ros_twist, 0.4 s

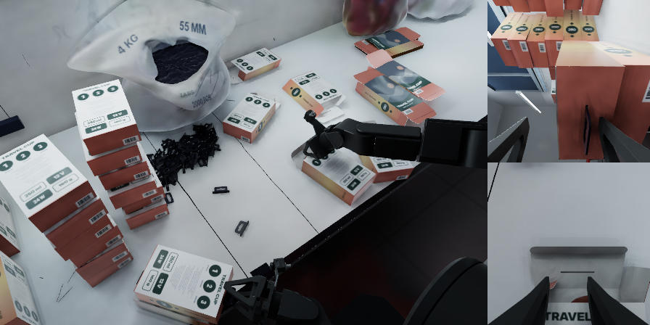R 550 -190 60, 55 9 -83, 14 -99 -1, 36. L 308 278 103, 79 62 0, 1 -1 -100, 67. Camera 77 399 832, 54 -37 -75, -58 -82 -1

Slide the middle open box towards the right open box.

right_twist: {linear: {x: -0.140, y: -0.009, z: 0.006}, angular: {x: -0.01, y: -0.01, z: 0.01}}
right_gripper: {position: 0.036}
left_twist: {linear: {x: 0.028, y: 0.024, z: 0.001}, angular: {x: 0.00, y: 0.00, z: 0.00}}
left_gripper: {position: 0.068}
